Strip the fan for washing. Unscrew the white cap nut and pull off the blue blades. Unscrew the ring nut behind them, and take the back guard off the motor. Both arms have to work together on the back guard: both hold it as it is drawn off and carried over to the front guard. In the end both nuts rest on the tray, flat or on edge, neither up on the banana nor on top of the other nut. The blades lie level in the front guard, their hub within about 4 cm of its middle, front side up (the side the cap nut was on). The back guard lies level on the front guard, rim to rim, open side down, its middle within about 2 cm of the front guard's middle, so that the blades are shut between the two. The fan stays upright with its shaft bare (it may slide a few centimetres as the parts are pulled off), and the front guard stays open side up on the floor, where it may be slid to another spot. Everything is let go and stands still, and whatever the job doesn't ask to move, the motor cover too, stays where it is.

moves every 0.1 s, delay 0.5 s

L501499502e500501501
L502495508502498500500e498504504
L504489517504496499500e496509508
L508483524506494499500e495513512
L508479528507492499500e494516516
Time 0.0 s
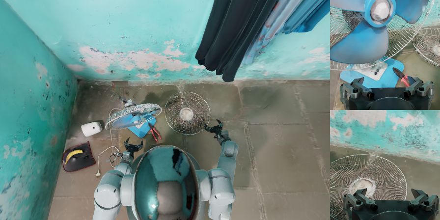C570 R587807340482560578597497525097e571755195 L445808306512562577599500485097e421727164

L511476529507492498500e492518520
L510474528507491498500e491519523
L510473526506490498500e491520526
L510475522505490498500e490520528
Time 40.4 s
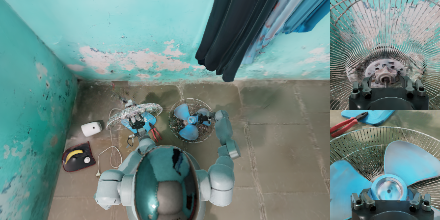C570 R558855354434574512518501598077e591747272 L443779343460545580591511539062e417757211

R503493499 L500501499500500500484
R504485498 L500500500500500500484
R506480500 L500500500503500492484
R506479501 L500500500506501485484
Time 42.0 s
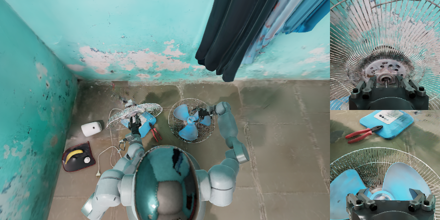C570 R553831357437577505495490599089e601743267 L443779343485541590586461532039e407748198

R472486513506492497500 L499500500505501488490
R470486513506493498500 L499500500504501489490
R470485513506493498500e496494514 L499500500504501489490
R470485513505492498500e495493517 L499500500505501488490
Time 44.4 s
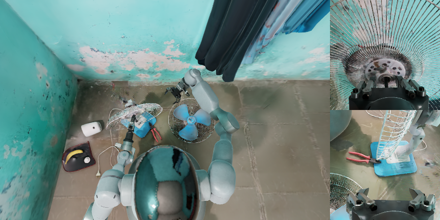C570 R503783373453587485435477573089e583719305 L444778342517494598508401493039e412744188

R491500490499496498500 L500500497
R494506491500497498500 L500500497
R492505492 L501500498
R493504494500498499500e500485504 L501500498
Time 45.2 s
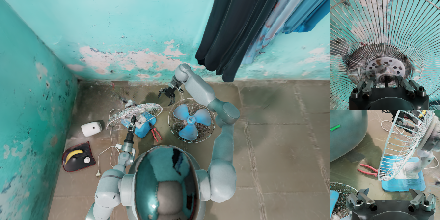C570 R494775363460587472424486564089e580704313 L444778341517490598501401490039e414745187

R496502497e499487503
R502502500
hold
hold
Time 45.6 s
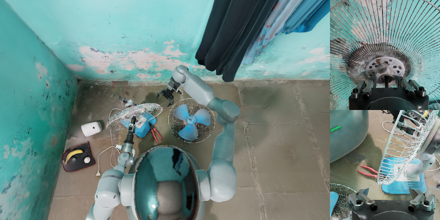C570 R492776361461587471423486562089e580699314 L444778340516490598501401490039e414745187

hold
hold
hold
hold
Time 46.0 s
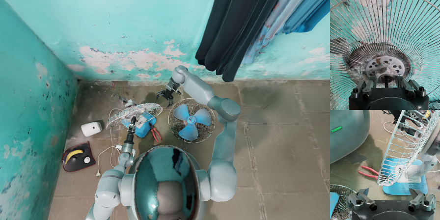C570 R492777360461587470422487562089e579697315 L444778340516490598501401490039e414745186

L505501488499500503490
L510503476498500507490
L513504470496500508490
L511502471496499508490
L498504473495505509490
L486508476492512510490
L475513481492513511490
L476517484494512509490
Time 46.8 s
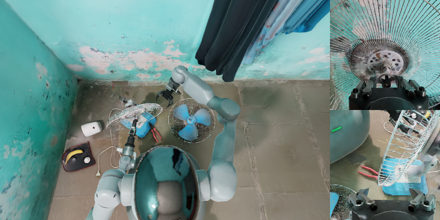C570 R491777360462587470422487561089e579697315 L448780332517494598509401493039e412740181

L481517488495509506490
L478519489495508506490
L477521487495509507490
L473523488494509508490
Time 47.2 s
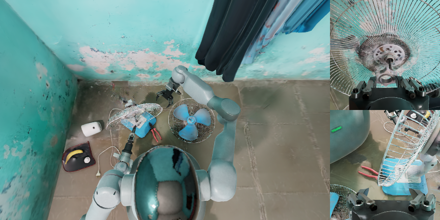C570 R491777360462587470422487561089e579697315 L445783321529507595522403501039e403729176

L474523488494509507490
L473522488495509507490
L471524487494509508490
L481515493496505505490
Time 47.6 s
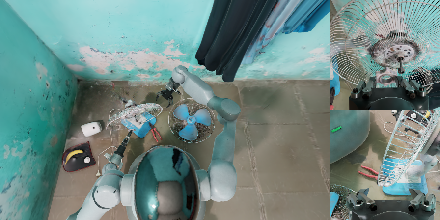C570 R491777360462587470422487561089e579697315 L437791316541517590531405504039e392721179

L480513494497505505490
L477518489496508506490
L468522489495508507490
L478515493496505505490
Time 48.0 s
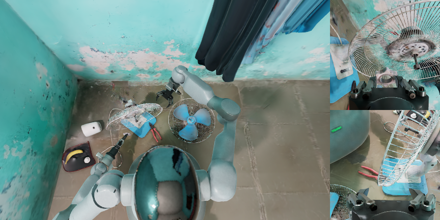C570 R491777360462587470422487561089e579697315 L429799310550528582540408507039e384715183

L478514494496505505490
L475516490495508506490
L468520489495508508490
L478513494497505505490
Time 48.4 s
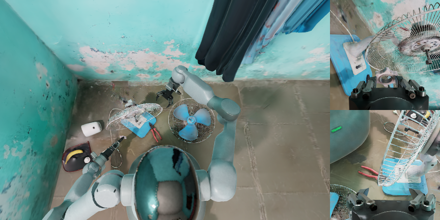C570 R491777360462587470422487561089e579697315 L419807305556538574548413508039e378710189

L478513493496505505490
L473515490495507507490
L466517490495508508490
L477512493497505505490
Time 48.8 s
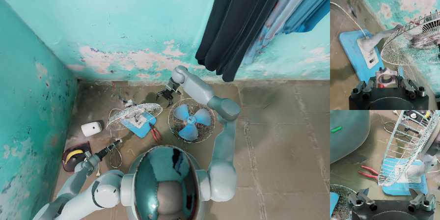C570 R491777360462587470422487561089e579697315 L410813301559547565556417508039e373707194

L476511494496505505490
L473513490495507507490
L465514491495507509490
L477510493497505505490
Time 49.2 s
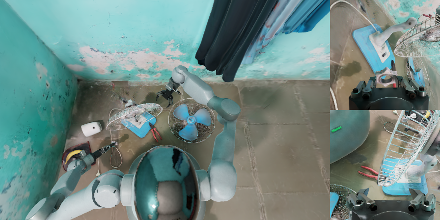C570 R491777360462587470422487561089e579697315 L402818297561554558562422508039e370705199

L476510494497505505490
L471512490495506507490
L464513490495507509490
L476508494497505506490
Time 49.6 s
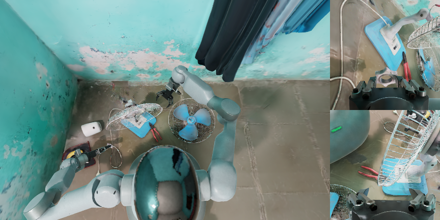C570 R491777360462587470422487561089e579697315 L390824292561564546570429506039e367704206

L476508494497504506490
L471510491495507507490
L464511490495508508490e497500519
L475506496497504506490
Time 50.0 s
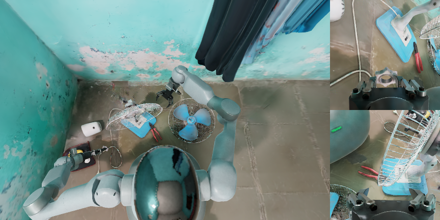C570 R491777360462587470422487561089e579697315 L380829287559572537577436504039e365703211

L475507493496504506490
L471509491495507508490
L464509492496507509490
L465508490495507509490
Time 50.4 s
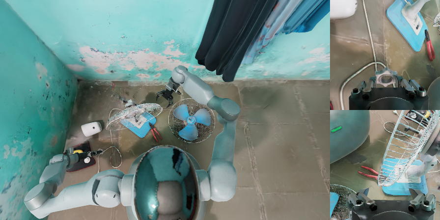C570 R491777360462587470422487561089e579697315 L372833283556578528581442500039e364704215

L464509490495507510490
L468508492496507509490
L468507492495507509490
L467508490494508510490
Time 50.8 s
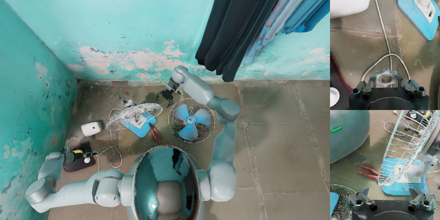C570 R491777360462587470422487561089e579697315 L361836278550585517587450496039e364704220

L472506493496507508490
L472507493496507509490
L468508490494509511490
L476505494496507508490
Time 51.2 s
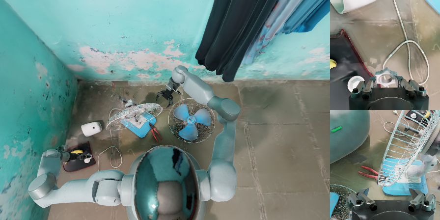C570 R491777360462587470422487561089e579697315 L347840273539592505592461489039e364707224

L477506495495507509490
L471509492493510512490
L474511495493511512490
L476511494493511513490
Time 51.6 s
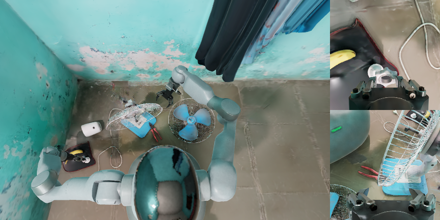C570 R491777360462587470422487561089e579697315 L333844267524597491594474479039e365709229

L483512496492512512490
L489514498492512511490
L496516502495508508490
L499514502498504504490
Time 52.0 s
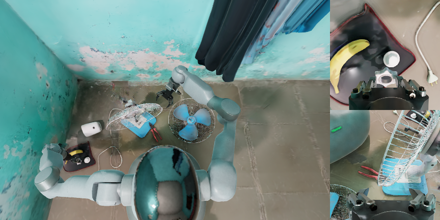C570 R491777360462587470422487561089e579697315 L324847263510598480594484469039e365712232

L498512502499502502490
L496509501
L498507501
L498506500
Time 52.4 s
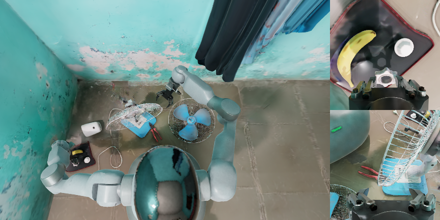C570 R491777360462587470422487561089e579697315 L317853260490594468589495455039e368716236

L498506501
L498507502
L497506502
L498502501
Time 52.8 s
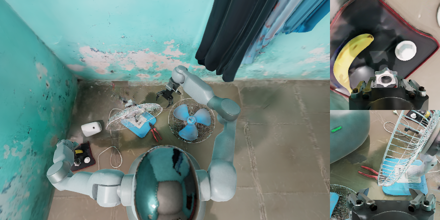C570 R491777360462587470422487561089e579697315 L318858261487593467588496452039e371721239

L498500501
L498499501
L498499501
L498499501
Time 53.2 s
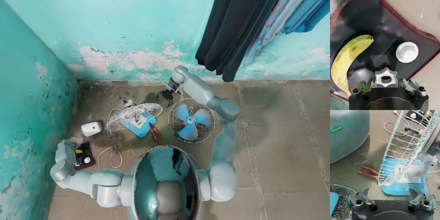C570 R491777360462587470422487561089e579697315 L318860261486593467588496452039e372724241

L498499501
hold
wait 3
L500500501500500500540
L500500500500500500540
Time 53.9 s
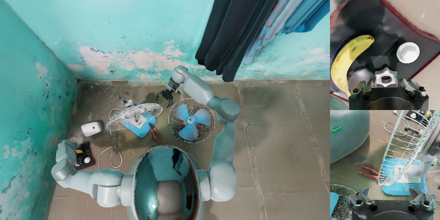C570 R491777360462587470422487561089e579697315 L317861261486593467588496452039e373725242

L500500500500500500540
L500500500500500500524
L500500500500500500512
hold
hold
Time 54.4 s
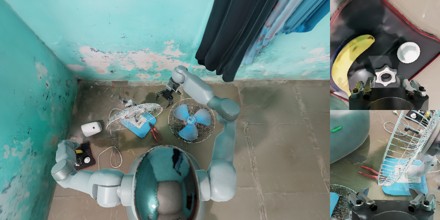C570 R491777360462587470422487561089e579697315 L317861261486593467588496452057e373725242

hold
hold
L501490501
L501480502
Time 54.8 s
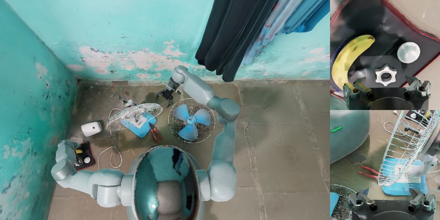C570 R491777360462587470422487561089e579697315 L317861261486593467588496452090e372724241

L507472512500504498500
L516469520501507495500
L522475525502509492500
L523481524502510492500
L525484524503510492500
L517488517502507495500
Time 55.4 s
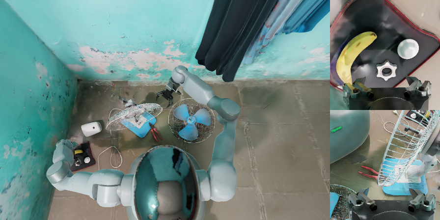C570 R491777360462587470422487561089e579697315 L316855261486593467588497452090e370719239

L523482520503509493500
L535473528505514490500
L539466533506516489500
L542466531506516489500
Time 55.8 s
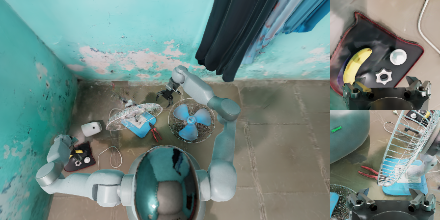C570 R491777360462587470422487561089e579697315 L324845271491595471581490442090e365710237

L541465529507516489500
L540464527507515490500
L540463525506515490500
L542463525507515490500
